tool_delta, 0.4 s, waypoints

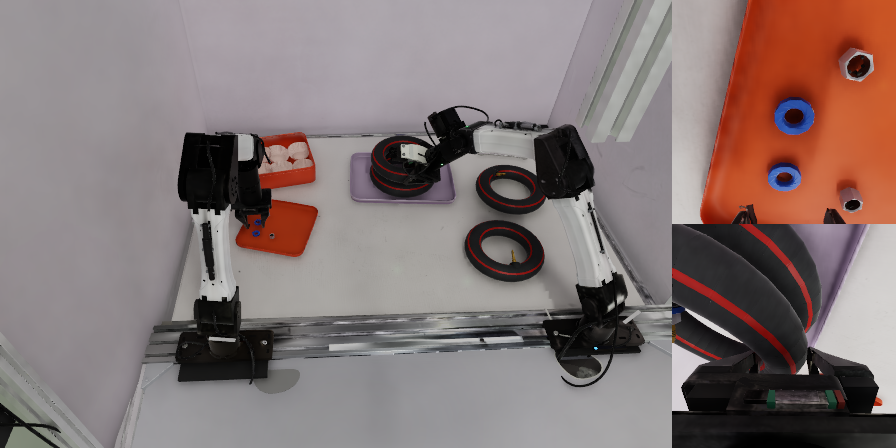R 198 852 1044, -60 75 29, -2 35 -94, 43. L -210 896 895, 0 100 -2, 100 0 10, 32. Camera 939, 0 71 71, 100 0 0

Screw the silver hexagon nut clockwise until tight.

R508506513500500500492 L500500500500500500501
